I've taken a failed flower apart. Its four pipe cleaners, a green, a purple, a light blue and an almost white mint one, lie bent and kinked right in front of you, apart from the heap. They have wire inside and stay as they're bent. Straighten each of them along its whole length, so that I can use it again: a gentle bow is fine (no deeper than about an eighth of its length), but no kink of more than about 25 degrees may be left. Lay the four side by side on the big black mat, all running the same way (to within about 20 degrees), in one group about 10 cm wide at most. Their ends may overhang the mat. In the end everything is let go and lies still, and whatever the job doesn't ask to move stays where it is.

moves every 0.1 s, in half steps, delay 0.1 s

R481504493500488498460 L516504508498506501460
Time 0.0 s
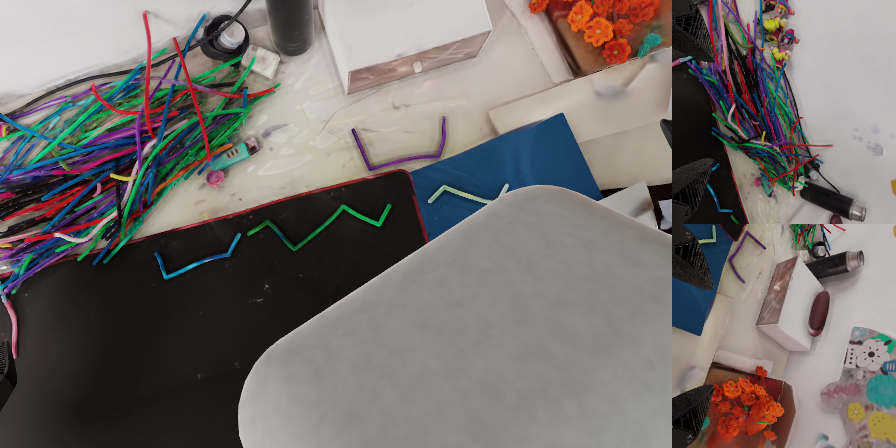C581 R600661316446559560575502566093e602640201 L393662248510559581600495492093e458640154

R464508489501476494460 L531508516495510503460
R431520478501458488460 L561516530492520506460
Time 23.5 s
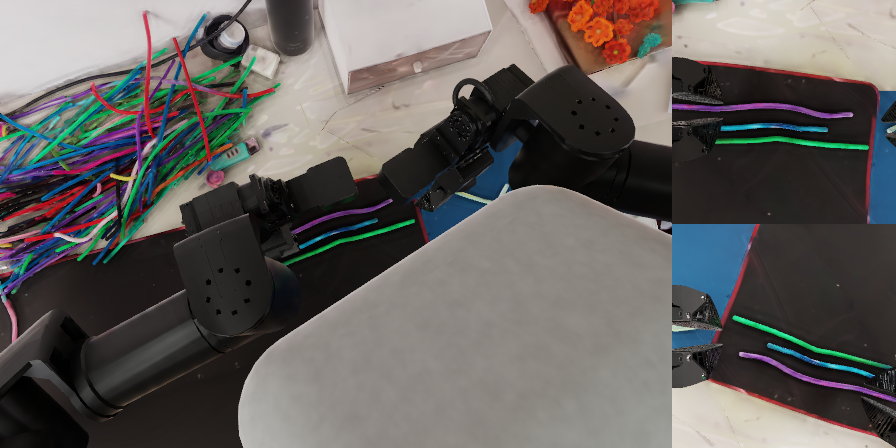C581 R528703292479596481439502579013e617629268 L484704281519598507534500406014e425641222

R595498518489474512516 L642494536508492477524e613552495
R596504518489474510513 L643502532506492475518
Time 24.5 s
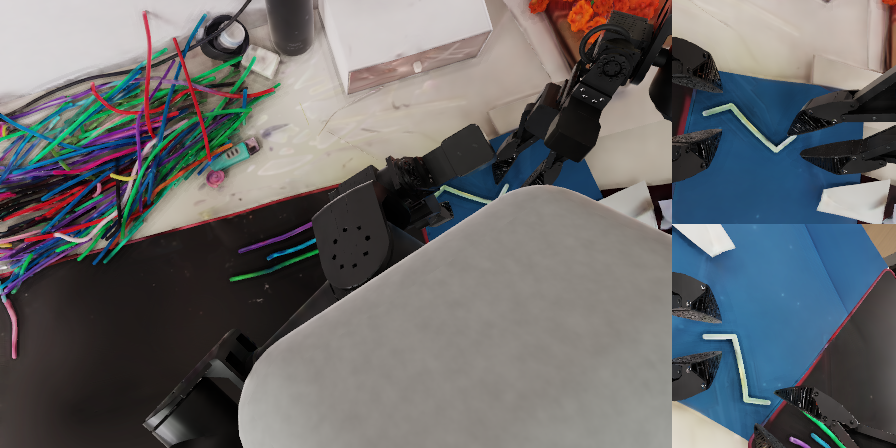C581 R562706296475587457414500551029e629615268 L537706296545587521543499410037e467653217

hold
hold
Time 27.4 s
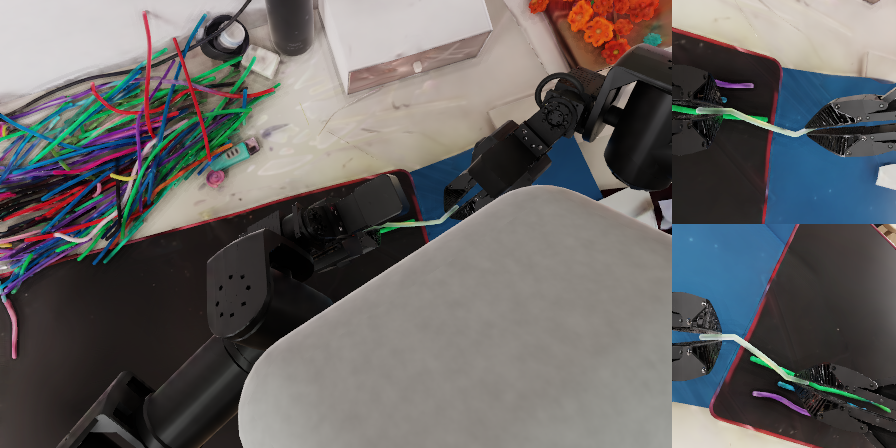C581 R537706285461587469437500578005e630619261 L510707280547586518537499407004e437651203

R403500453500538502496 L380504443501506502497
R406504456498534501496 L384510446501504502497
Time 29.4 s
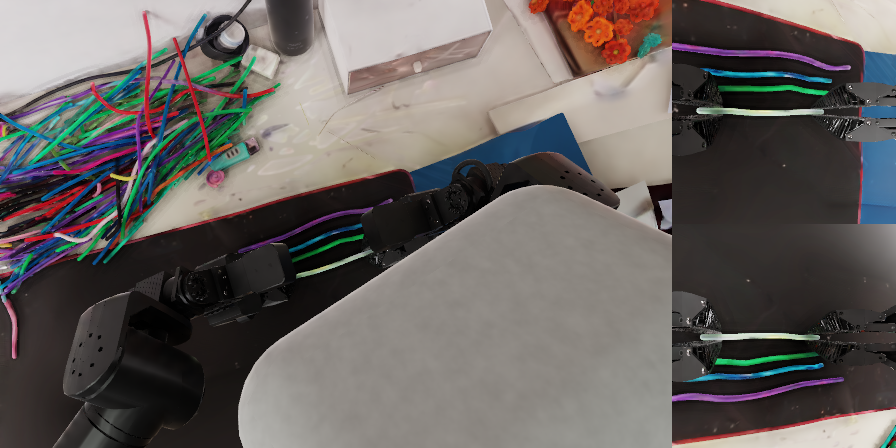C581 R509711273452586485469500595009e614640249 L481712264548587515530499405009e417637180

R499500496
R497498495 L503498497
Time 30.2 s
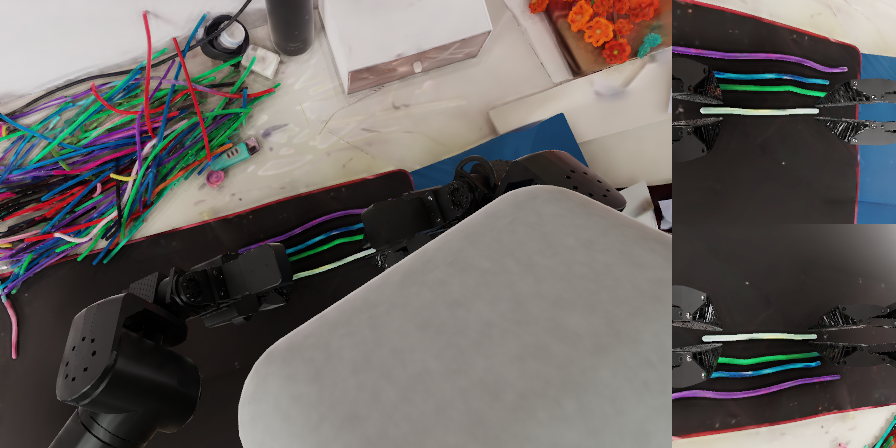C581 R509706273453587484470501595013e614639250 L480708264548586515530499405014e415635180

R549408525 L445406490
R578418534 L419418479
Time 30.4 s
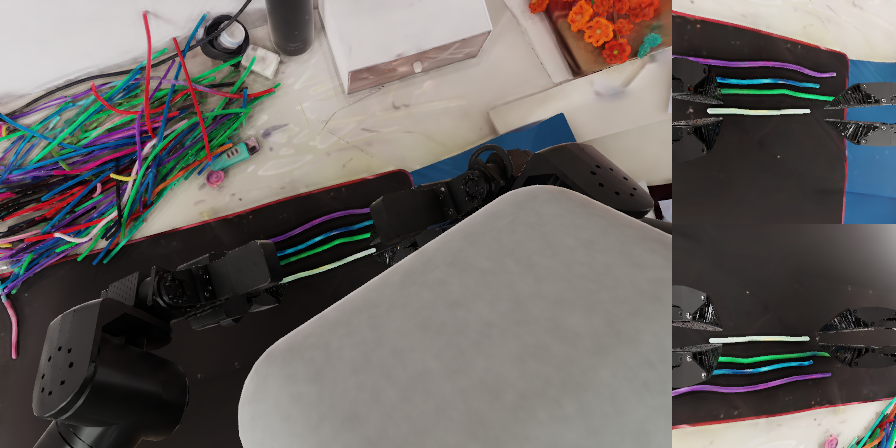C581 R512697274452586484469501595013e617637252 L478698263549586515530499405014e412632178

R598456537502500500537 L397454476501498504537
R599482533502500500537 L395480474501498504537
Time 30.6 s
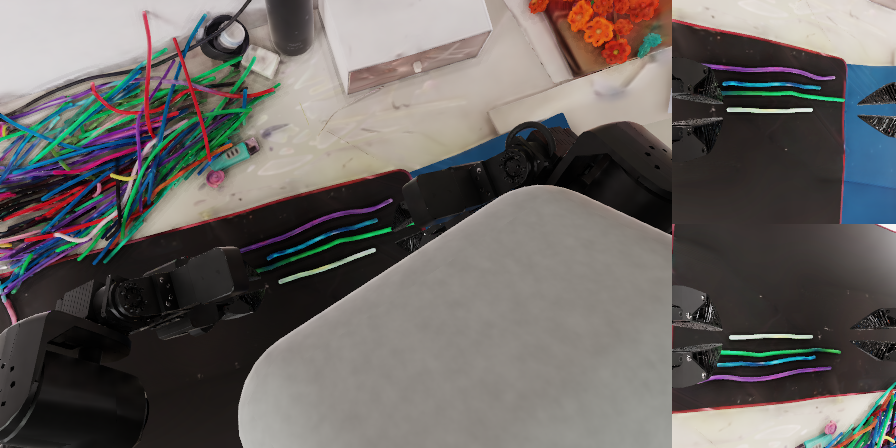C581 R520689277452586484468500595017e624630251 L470691260549586515530499404018e408625174

R580508526499504496528 L419504477499498504528
R555516518499504496511e524474471 L441514487499498504511e506480467
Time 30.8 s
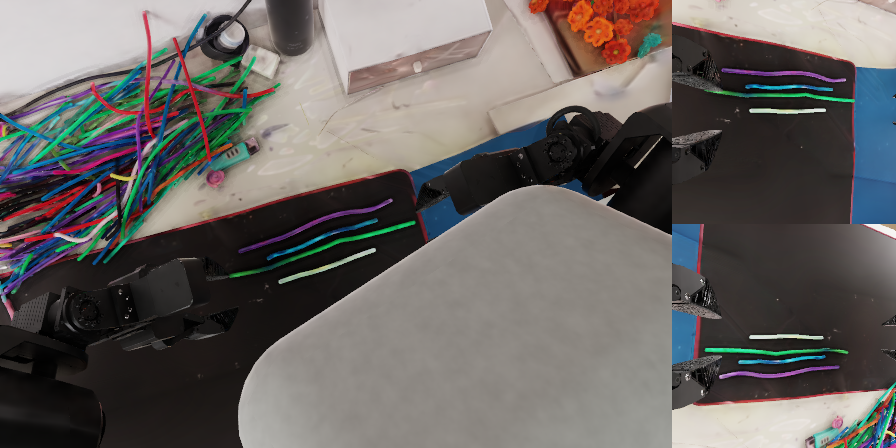C581 R529688280451586484468499595043e631624248 L461690258548586515530500404044e406619169

R525512506e509492480 L475510494e509498482
R514508501 L490504499
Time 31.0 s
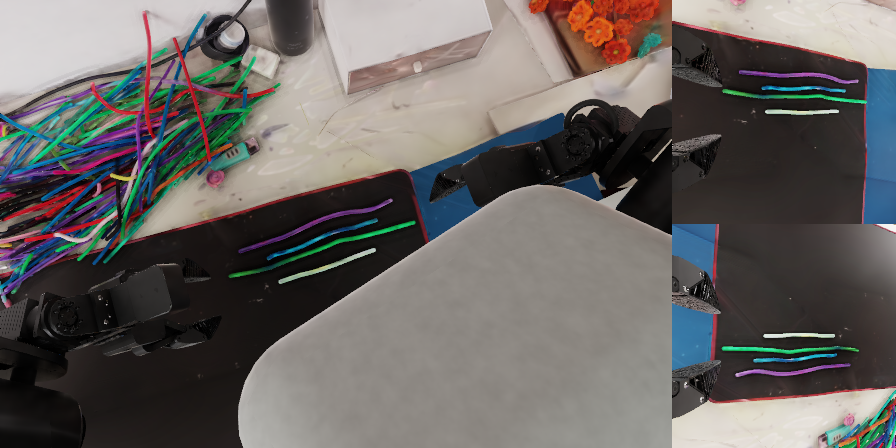C581 R533689281452586485469500595049e633622246 L456691256548587514530500405049e406617166

hold
hold
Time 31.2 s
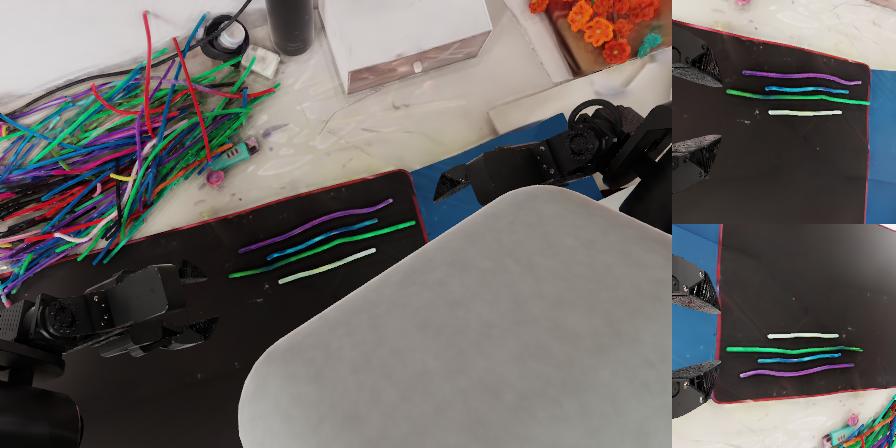C581 R534689282452586485469500595049e633621245 L456691256548587514530499405050e406617166

hold
hold
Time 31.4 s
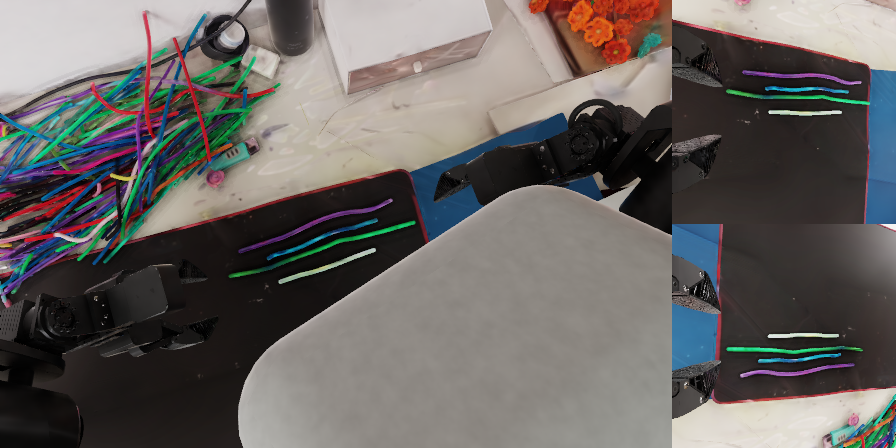C581 R534689282452586485469500595049e633621245 L456691256548587514530499405050e406617166

hold
hold
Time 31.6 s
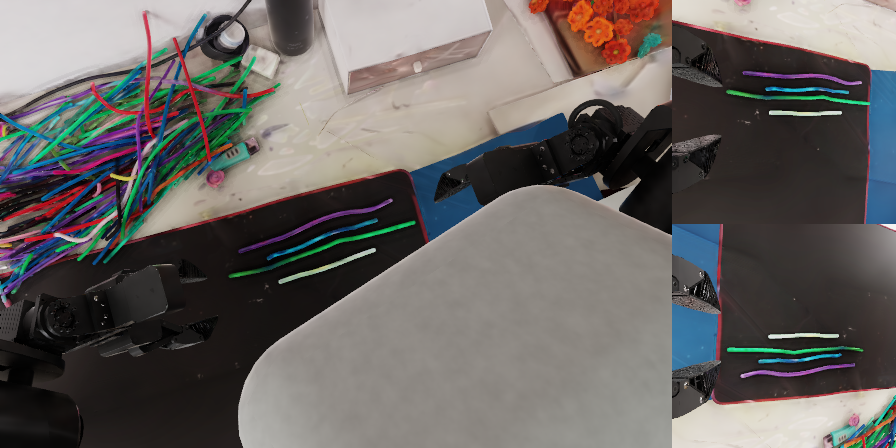C581 R534690281452586485469500595049e633621245 L455691256547587515530500405050e406617166

hold
hold
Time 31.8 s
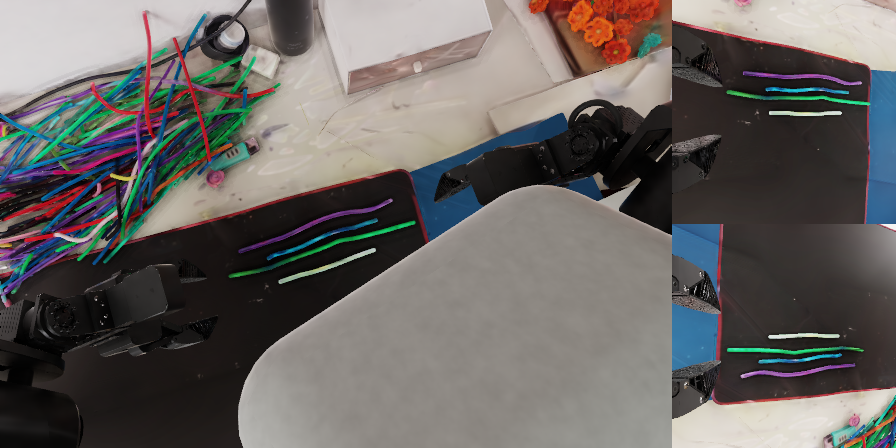C581 R534690281452586485469500595049e633621245 L455691257547587515530500405050e406617166

hold
hold
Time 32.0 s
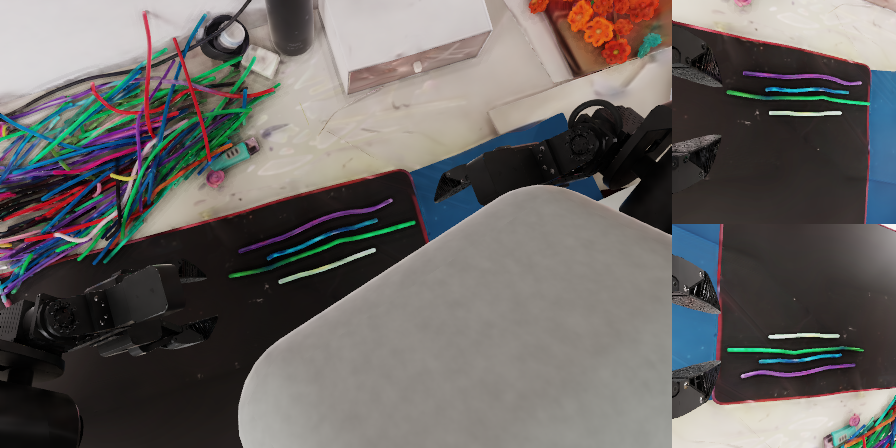C581 R534690281452587485469500595049e633621245 L455691257547587515530500405050e406617166

hold
hold
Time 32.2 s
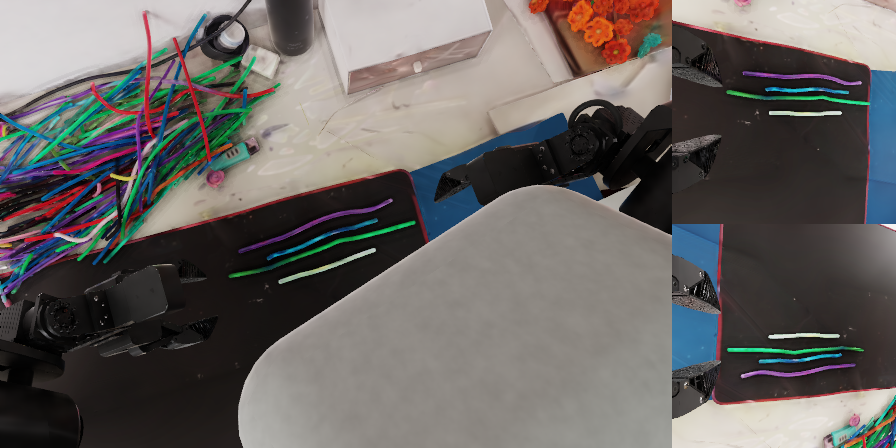C581 R534690281452587485469500595049e633621245 L455691257547587515530500405050e406617166

hold
hold
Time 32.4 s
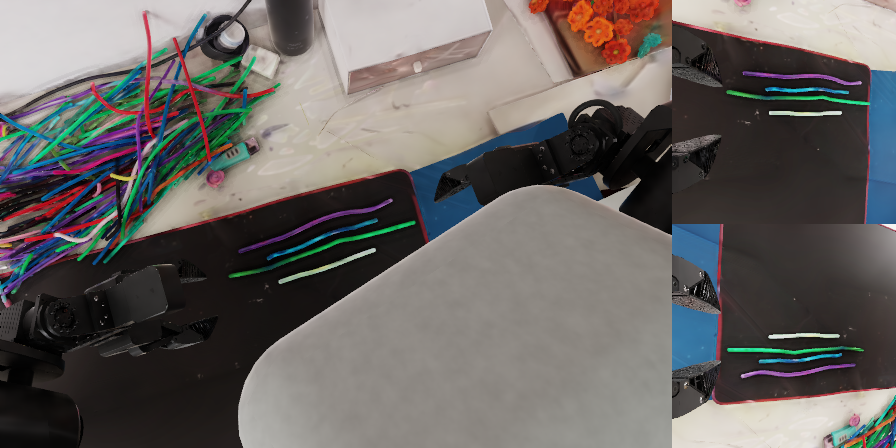C581 R534690281452587485469500595049e633621245 L455691257547587515530500405050e406617166

done
